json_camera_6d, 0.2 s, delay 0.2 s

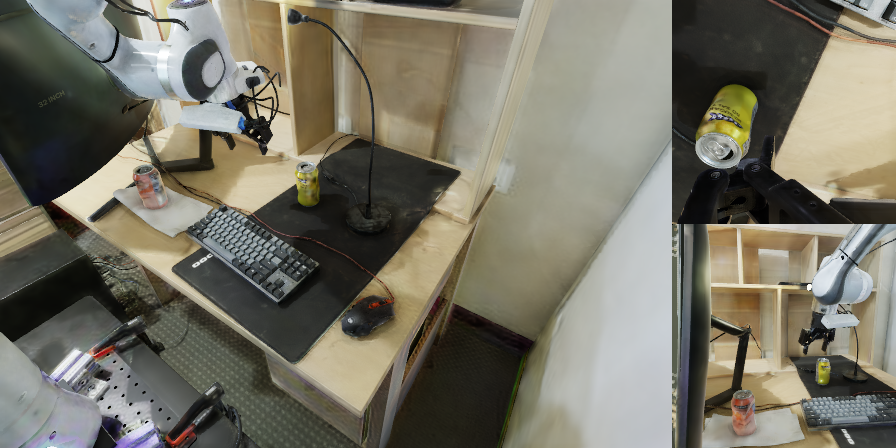R -218 -183 886, 11 58 81, -95 -19 26, 89. Camera 627, -1 -76 -65
{"arm": {"position": [-0.218, -0.183, 0.886], "rotation": [-0.305, 0.794, -0.526, -0.946, -0.189, 0.265], "gripper": 0.089}}

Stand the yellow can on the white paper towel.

{"arm": {"position": [-0.158, -0.186, 0.897], "rotation": [-0.389, 0.778, -0.493, -0.914, -0.256, 0.316], "gripper": 0.089}}
